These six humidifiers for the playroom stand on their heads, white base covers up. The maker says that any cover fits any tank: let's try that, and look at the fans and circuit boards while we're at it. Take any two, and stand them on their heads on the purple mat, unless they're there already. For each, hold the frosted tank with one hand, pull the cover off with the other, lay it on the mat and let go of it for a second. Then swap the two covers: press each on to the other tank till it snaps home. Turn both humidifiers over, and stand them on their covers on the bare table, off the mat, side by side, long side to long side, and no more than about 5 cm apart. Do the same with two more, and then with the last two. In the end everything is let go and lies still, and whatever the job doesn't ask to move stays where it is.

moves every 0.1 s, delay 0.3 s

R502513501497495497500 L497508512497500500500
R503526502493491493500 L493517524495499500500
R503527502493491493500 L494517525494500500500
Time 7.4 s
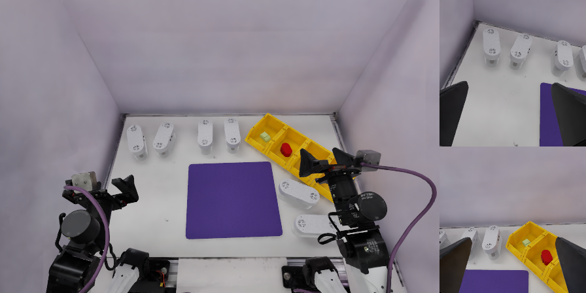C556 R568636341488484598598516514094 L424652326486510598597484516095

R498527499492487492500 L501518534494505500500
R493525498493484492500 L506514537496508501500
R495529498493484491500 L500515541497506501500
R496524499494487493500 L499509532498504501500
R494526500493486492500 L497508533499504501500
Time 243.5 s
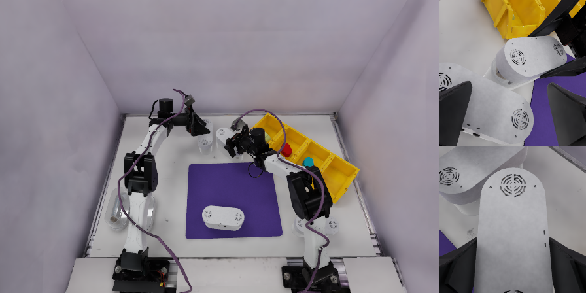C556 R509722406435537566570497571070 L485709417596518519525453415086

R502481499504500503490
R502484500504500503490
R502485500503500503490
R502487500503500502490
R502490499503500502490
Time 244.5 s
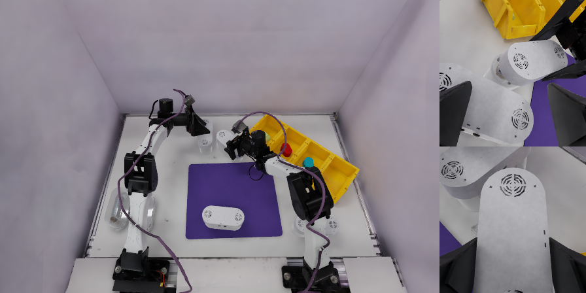C556 R510723404434536566570498571070 L485709417596518519525453415086

R503500499
R503500499
R503499499
R503499499
R503499499
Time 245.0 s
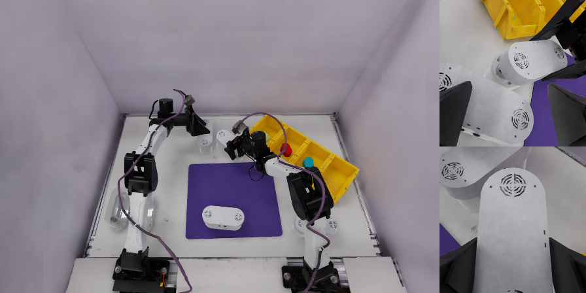C556 R510723404434534566570498571070 L485709417596518519525453415086

R503499499
R502497500
R502497501
R501496501
R500496501
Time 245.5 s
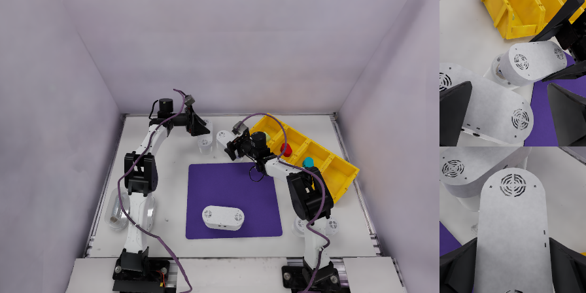C556 R510724403433534566570498571070 L485709417596518519525453415086

R500496500
R499497500
R499497500
R500497500
R500497500
R500497500
R500497500
R500497500
R500497500
R500497500
R500497500
R500497500
R500498500
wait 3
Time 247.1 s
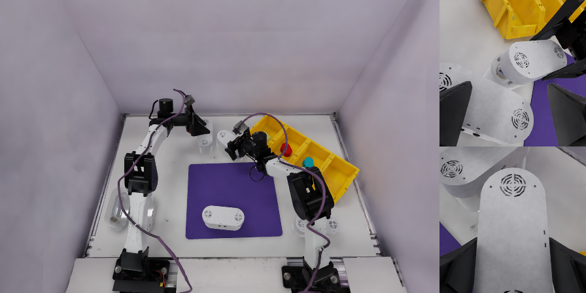C556 R510724403433534567570498571070 L485709417596518519525453415086

hold
R500503500
R499505500
R500507500
R500509500
R500511500
R500513500
R499514501
R499514501498499500490
R498515501
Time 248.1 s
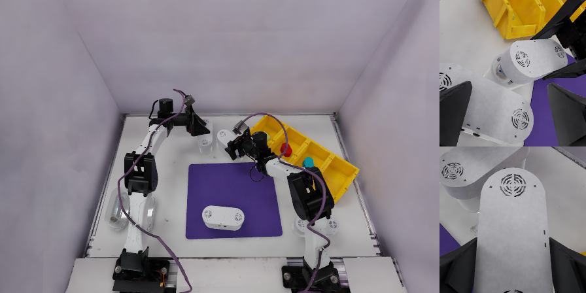C556 R510723404433533567570498571070 L485709417596518519525453415086

R498515502
R498516503497500500490
R498516504497500500490
R497516504497500500490
R497516505497500500490
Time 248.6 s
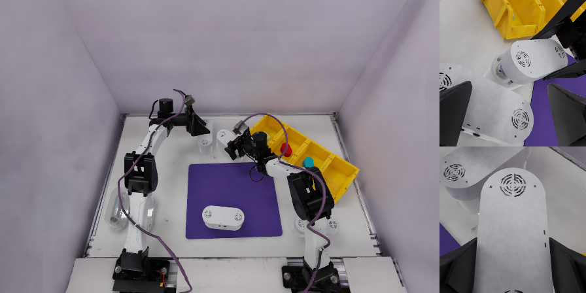C556 R510723403433532567570498572070 L485709417596518519525453415086

R496516506497499500490
R496516506497499501490
R496517506496499500490
R497518506495500499490
R497518507495500498490
R498519506495500497490
R498522505494500497490
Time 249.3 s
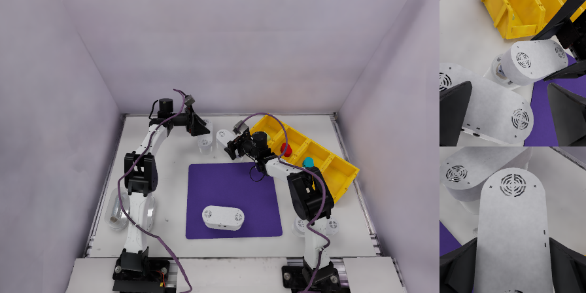C556 R509722404432532566569499572070 L485709417596518519525453415086

R499525504493500496490
R499525504494500496490
R499524504494500497490
R499523503495500497490
R499522504496500497490
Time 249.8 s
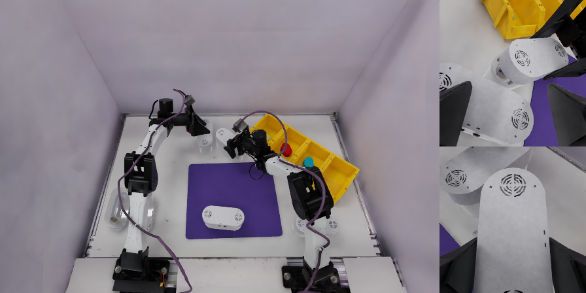C556 R509722404432533565569500572070 L485709417596518519525453415086

R499520502496500497490
R500514501497500498490
R500510499
R501509498
R501509498
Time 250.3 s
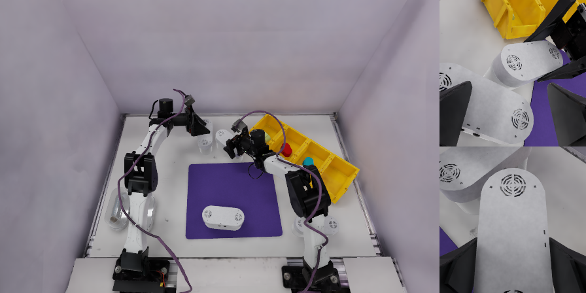C556 R509725406432535565569501572070 L485709417596518519525453415086

R500508497
R500507497
R501514495494500497490
R502521493490500494490
R503526491489500494490
R504530489488500494490
R506535487489501494490
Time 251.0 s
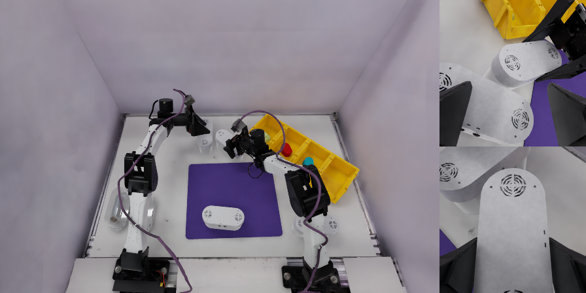C556 R509725406433536564569501572070 L485709417596518519525453415086

R507539484487501494490
R506539484488501494490
R508543483486501493490
R509546482485501493490
R510548481484501493490
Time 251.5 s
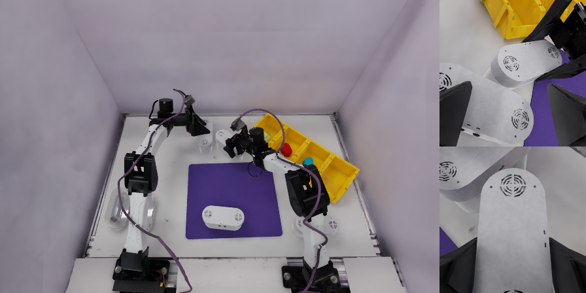C556 R509726406433539563569501572070 L485709417596518519525453415086

R509547481485501493490
R508550479484501492490
R509552478483501492490
R510554477483501492490
R511552477482502492490
R511552477482502492490
R511552476482502492490
R511552477482502492490
R511552477482502492490
R511552477482502492490
R511552477482502492490
R511552476482502492490
R511552477482502492490
R509543480485502493490
R507535484488501495490
R505526488491501496490
R504518492493501497490
R502511494496500498490
R500503498498500499490
R500503498
R500504497
R500490497
R500476498
R500454498498498499490 L500486499501501501500
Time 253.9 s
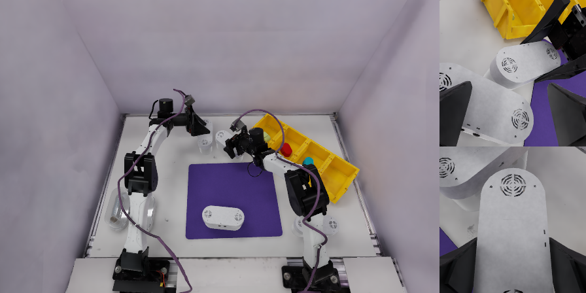C556 R509727406433540563569501572070 L485709417596518519525453415086

R500433497499497500490 L500472498
R499421497501493501490 L497466486504502501500
R498424498505493503490 L497476486504502501500
R498428500509494505490 L497490486
R498420501511491506490 L497486480504503501500
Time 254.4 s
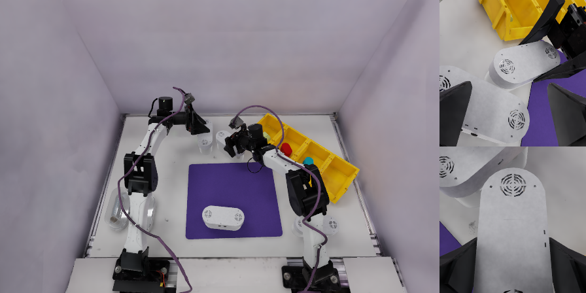C556 R509725406435548559569504573070 L485705417596519519525454415086

R498423502512492506490 L497490483503503501500
R496422505514493507490 L498490484502502501500
R496415505515491507490 L497480480506503500500
R496424502513492506490 L497484481504503500500
R495425503514493507490 L498487484503503500500
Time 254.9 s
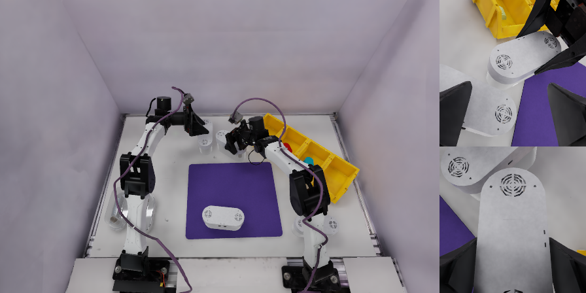C556 R509718405432552552564507576070 L484702412596520518525456414086

R496435504514495507490 L499486493504502499500
R496432494512491506490 L496489480504504500500
R494418489512487506490 L494488466506505501500
R494417491513488507490 L494487468506505500500
R494423495514491508490 L496483478506504499500
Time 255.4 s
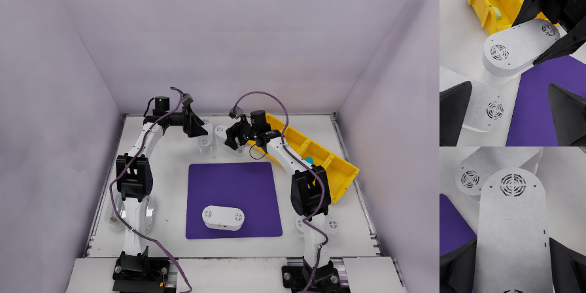C556 R509713405430552549561508579070 L484700408596521517524459412086

R495427490512489507490 L495483478507504499500
R492434475511487506490 L492490467506505500500
R488434464512483507490 L490491455506506501500
R486441455512482507490 L489485452508506501500
R484452447511480507490 L488483452510506500500
